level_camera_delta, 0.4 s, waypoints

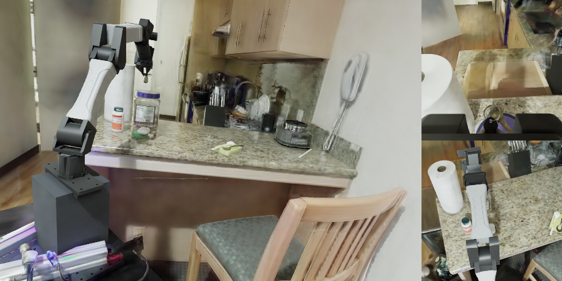R -301 93 1230, -7 51 86, 100 2 7, 14. Camera 351, 4 29 96, 99 -15 0

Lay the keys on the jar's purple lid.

R517528495500506499486
